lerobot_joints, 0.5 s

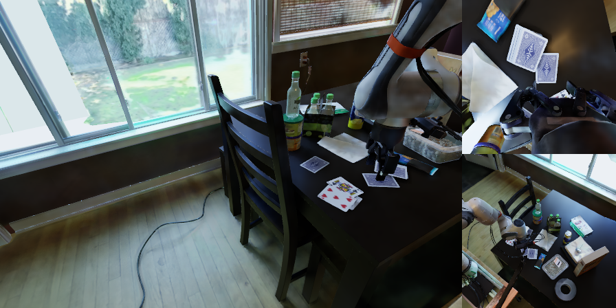R joints -9 18 -15 -143 12 160 -91, 413 -211 42, -2 0 -100, -82 58 2, 78. Camera 103 396 492, 77 -33 -55, -44 -90 -7
{"j1.pos": -9.5, "j2.pos": 17.8, "j3.pos": -15.4, "j4.pos": -143.0, "j5.pos": 11.9, "j6.pos": 159.6, "j7.pos": -91.1, "grip.pos": 88}

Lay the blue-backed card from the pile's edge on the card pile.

{"j1.pos": -12.5, "j2.pos": 21.6, "j3.pos": -12.1, "j4.pos": -141.3, "j5.pos": 15.1, "j6.pos": 162.5, "j7.pos": -94.4, "grip.pos": 88}
